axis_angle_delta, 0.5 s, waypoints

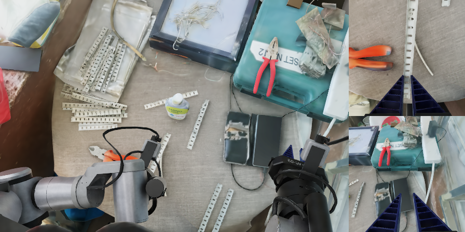R 409 -226 226, 77 7 -64, 9 -100 0, 24. L 207 83 62, 17 1 -99, 7 -100 0, 15. Camera 182 -12 1037, 23 10 -97, 40 -92 0

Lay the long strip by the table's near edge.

right rotation: -0.23 0.93 0.28 0.1; gripper: 2.5
left position: -3.3 -9.0 -0.2; rotation: 0.20 0.97 -0.13 0.5; gripper: 0.0
